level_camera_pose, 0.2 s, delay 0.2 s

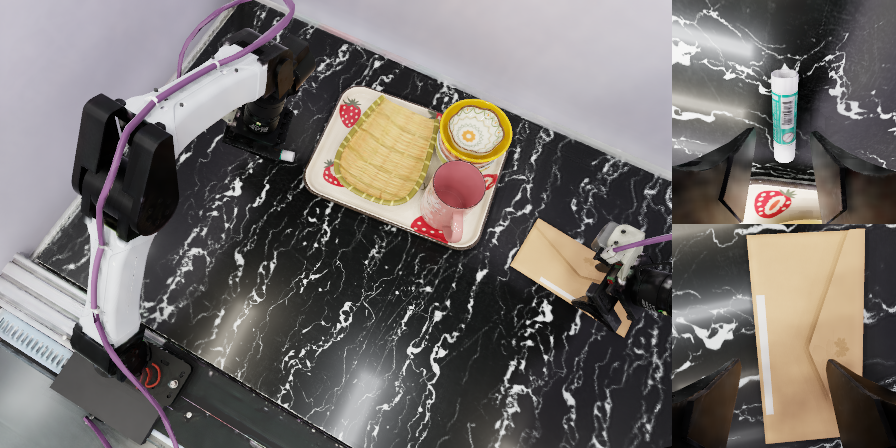R 420 708 130, -46 78 42, 62 -6 78, 70. L -121 732 394, -28 96 7, 22 0 97, 45. Camera 766, 0 95 31, 100 0 0
R605677282454578542562494578070 L470683349472596507522500597045

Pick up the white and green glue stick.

R606670285456576548561486578070 L468688349471596506522500597045
